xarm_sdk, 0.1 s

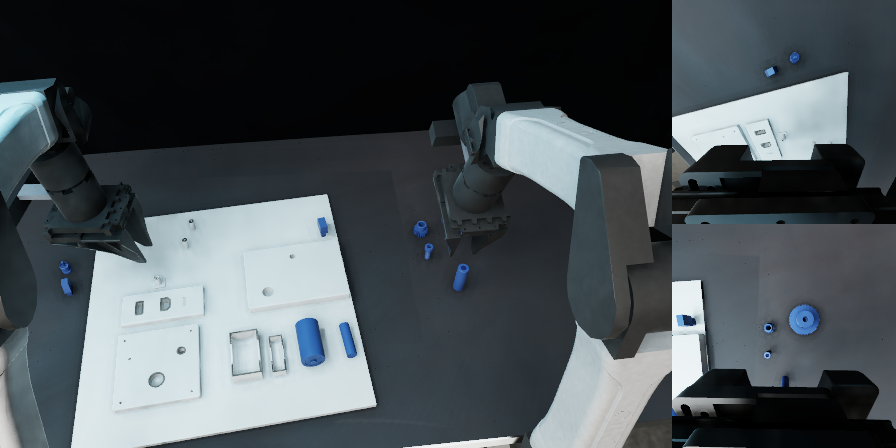R 346 -256 76, 30 -1 -95, -3 -100 0, 31. L 399 195 94, -2 -9 -100, 98 -21 0, 26. Camera -115 0 707, 64 -10 -76, -15 -99 0
right.set_servo_cartesian([346.5, -255.9, 75.9, -179.7, -17.5, -1.9])
right.set_gripper_position(360)
left.set_servo_cartesian([398.8, 195.5, 94.1, 180.0, 5.6, 77.7])
left.set_gripper_position(304)

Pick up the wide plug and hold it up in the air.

right.set_servo_cartesian([352.1, -227.3, 102.7, -180.0, -17.9, -0.1])
right.set_gripper_position(357)
left.set_servo_cartesian([398.6, 195.4, 94.3, 180.0, 5.6, 77.7])
